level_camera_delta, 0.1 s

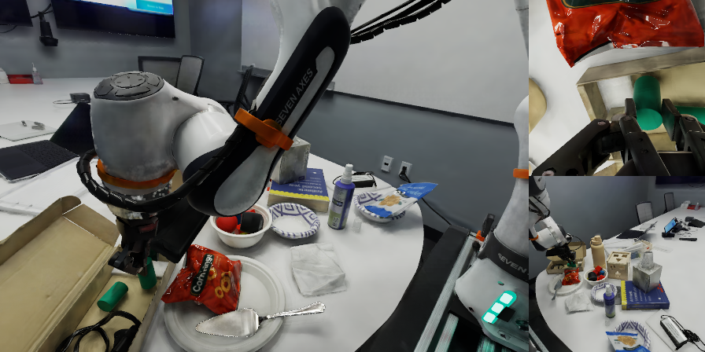R -195 375 379, -15 96 22, -29 17 -94, 30. Camera 446, 3 43 90, 100 -6 0

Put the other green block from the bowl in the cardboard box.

R497508497499499501470
